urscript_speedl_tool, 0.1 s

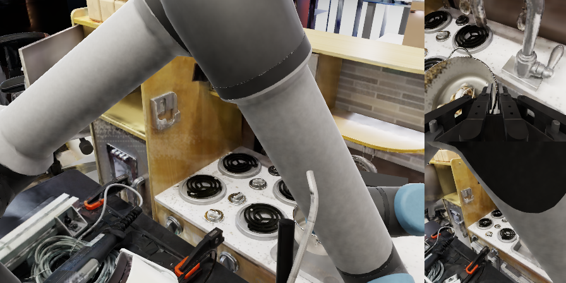R 300 568 656, -2 70 71, 99 13 -10, 7. Camera 656, 0 49 87, 100 0 0

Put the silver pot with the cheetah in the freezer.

speedl(in_tool([0.000, 0.000, 0.000, 0.00, 0.00, 0.00]), a=5)
rq_move(255)
